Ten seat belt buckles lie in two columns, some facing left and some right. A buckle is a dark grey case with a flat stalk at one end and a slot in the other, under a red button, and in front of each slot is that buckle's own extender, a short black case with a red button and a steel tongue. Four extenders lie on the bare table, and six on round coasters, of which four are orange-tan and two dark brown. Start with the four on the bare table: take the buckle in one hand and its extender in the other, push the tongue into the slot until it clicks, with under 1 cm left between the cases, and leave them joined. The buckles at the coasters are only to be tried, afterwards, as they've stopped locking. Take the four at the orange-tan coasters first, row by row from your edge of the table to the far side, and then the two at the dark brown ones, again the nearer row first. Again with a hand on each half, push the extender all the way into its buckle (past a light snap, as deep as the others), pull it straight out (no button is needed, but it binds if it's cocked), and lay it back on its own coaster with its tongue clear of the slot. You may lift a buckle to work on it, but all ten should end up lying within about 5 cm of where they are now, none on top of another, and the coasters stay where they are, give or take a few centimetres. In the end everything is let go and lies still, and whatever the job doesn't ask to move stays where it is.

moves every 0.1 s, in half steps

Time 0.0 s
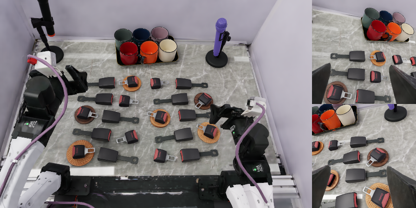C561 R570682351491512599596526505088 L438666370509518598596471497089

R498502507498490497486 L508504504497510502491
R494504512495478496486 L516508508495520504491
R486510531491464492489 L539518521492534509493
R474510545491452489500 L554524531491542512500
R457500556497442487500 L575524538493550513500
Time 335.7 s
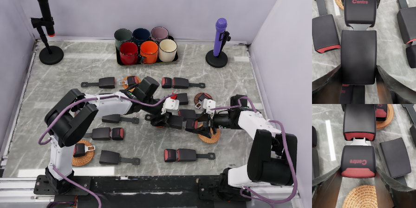C561 R551722350412544519521499598050 L528723354585550482481499402048

R494498495 L505496496
R495498496 L503496498
R495498496 L503496498
R496498495 L503496498
R496498495 L503496498
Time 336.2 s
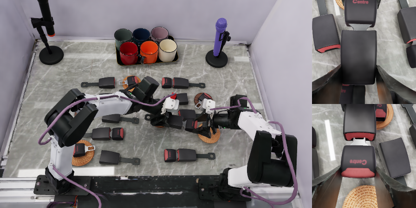C561 R550722350413545519521499598050 L528723354585550482481498402048

R496498495 L503496498
R496500495 L503496498
R496500495 L503496498
R496500495 L503498498
R498498497 L503498498
R498498497 L503496498
R498498497 L503496498
R492490499494498505490 L493478501500502497490
R488480501491500507490 L483458501499504496490
R472466496477498510490 L465444494488502497490
R459452493469496512490 L454430490478498502490
R450438491461494515490 L444416480470496503490
R447436483454496515490 L441416472464494505490
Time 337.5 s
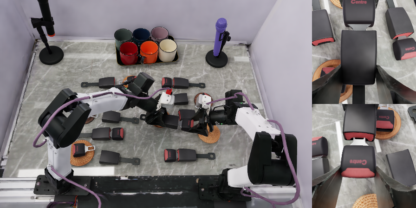C561 R545716348411544511517510598050 L522718352584549476481486403048

R445434472447496516490 L438416462458492507490
R445434464443496514490 L437418455455492507490
R445428462443496514490 L439412451452492507490
R445422459441498512490 L438410449452492507490
R447416458441498512490 L440404445451492505490
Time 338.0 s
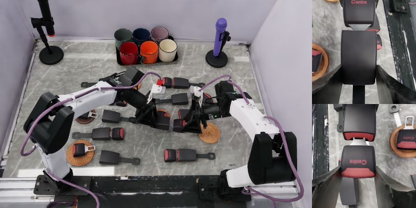C561 R534705342409540495511537592050 L511706344582546468487460409048

R447412455442496510490 L440402442452492504490
R450404452443496508490 L442396438451492502490
R451400450443494508490 L444394437451492502490
R454396447443496508490 L447390435448492502490
R456392446444494506490 L449388431447492500490
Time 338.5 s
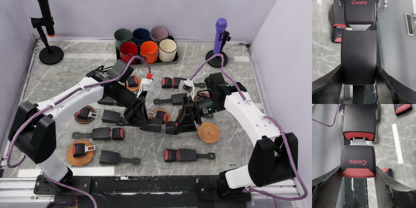C561 R525690333408534479505563577050 L502690335583540461493437422048

R457388447444494506490 L451386430447490500490
R459382451445494504490 L452384428444490500490
R461380457445496504490 L453384430443492501490
R463382463447496503490 L456386430440492501490
R464384470448496502490 L458390436436492502490
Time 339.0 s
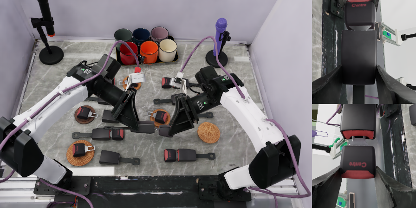C561 R518671322410524464501585553050 L495670324585529457497420440048

R465386474450494501490 L458394442436492502490
R469404486459496499490 L464414457441492502490
R475426497467496500490 L470436468450494504490
R481456507480498500490 L481466482461496505490
R483476518490500503490 L489484493471498505490
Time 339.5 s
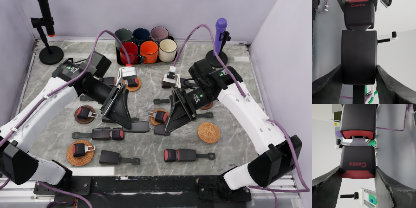C561 R514656317411514456500595531050 L491656318587517454496409460048

R486488524501500504490 L494496499480498503490
R485494527508500507490 L500502503486498501490
R482496529513500507490 L502504506490500500490
R480498530517498509490 L506508508494502499490
R477500533521498511490 L507510509498502497490
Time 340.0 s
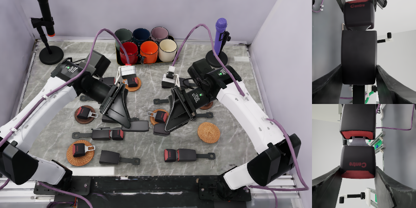C561 R513655316412511455499597526050 L491655317587515454496407463048

R474502532525498513490 L510512513499502496490
R476504534525498513490 L510512513
R476504534525498513490 L511514511
R477506533524498512490 L511516511
R478506534524498512490 L510516510
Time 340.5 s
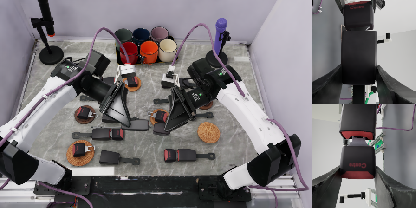C561 R513654316412511455499597526050 L491654318588513454494407464049

R478506534524498512490 L510518510
R478508534524498512490 L509518508
R477508536524498512490 L509518508
R477506536526500510490 L509518508
R478506537526500510490 L509518508
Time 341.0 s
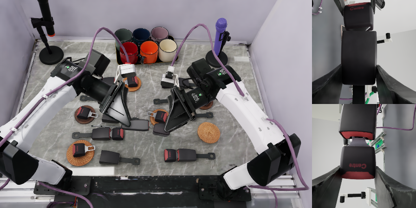C561 R513654316412511454498597526050 L491654318588512454494407463049

R478506537526500510490 L509520508
R478508537526500510490 L509520508
R478508537526500510490 L509520508
R478508537526500510490 L509520508
R500500500500500500490 L500500500500500500490
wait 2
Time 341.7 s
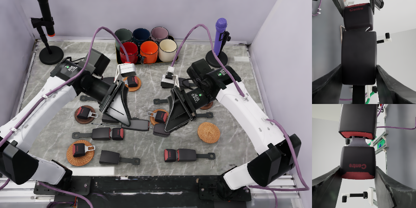C561 R513653315412510453498597523050 L491653318588511453492408462049

R498504504 L500504500
R498506507507500499490 L499508498
R496506508507500499490 L499508498496498505490
R497506510510502500490 L499510498496498505490
R496506511510502500490 L499510498495498506490
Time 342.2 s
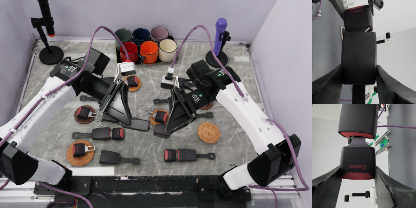C561 R513653314412508453498598521050 L491652318588510453490409461049

R497508512509502498490 L499512498495498506490
R497510512509502498490 L497514500493498508490
R497510512509502498490 L497514500493500508490
R497510512509502498490 L497516500493500508490
R491518512515500496490 L489524496481496515490
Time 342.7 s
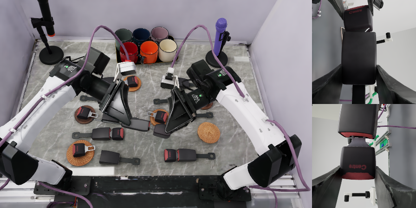C561 R513653314412508453497598522050 L491652318588510453490409461049

R489528511518498494490 L479532493470492520490
R479536512519492495490 L469540489470488523490
R470542513518488494490 L459546483473486524490
R464542515515486496490 L455546481480484520490
R465538514516488498490 L455542481485486517490
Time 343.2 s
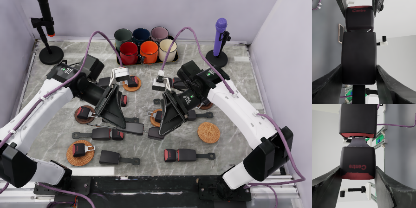C561 R509658314416511447498597524050 L487657317590513457500405470049

R474532512516490498490 L464534480489490511490
R478526514517492499490 L471528482489492511490
R481524515517494499490 L475526484487492510490
R485518514514496499490 L478520484489494509490
R488514514516498501490 L485516487489496506490
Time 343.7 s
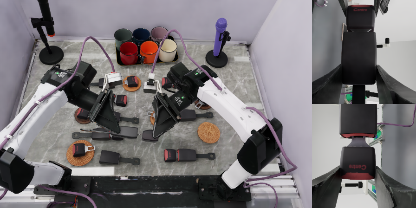C561 R505661314420513442496596526050 L483660315591516461504405471049

R489510519517500502490 L491512492488498504490
R487508523516500505490 L495512494490500503490
R486506524518500507490 L495510494491500502490
R483506523520498510490 L498508494490500500490
R481504525520498513490 L499508496490502500490
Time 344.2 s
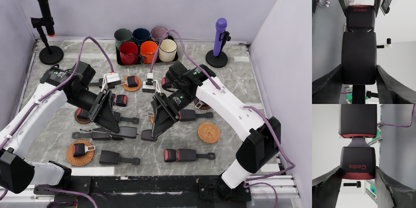C561 R504662314420514442496596528050 L482661316591517462505405469049

R483502523520498513490 L501506494489502499490
R483502523519500511490 L501506494489502499490
R484500522517500512490 L501504494489500499490
R484500522517500512490 L501504494489500499490
R484500522518500514490 L501504494489502499490
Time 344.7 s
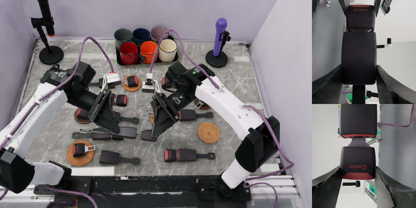C561 R504662314420514441496596528050 L482661316591517462505405469049

R484500522517500512490 L501504494490502497490
R484500522517500512490 L501504494489502499490
R484500522517500512490 L501502494489500499490
R484500522517500512490 L501502494489500499490
R484500522517500512490 L501502494489500499490
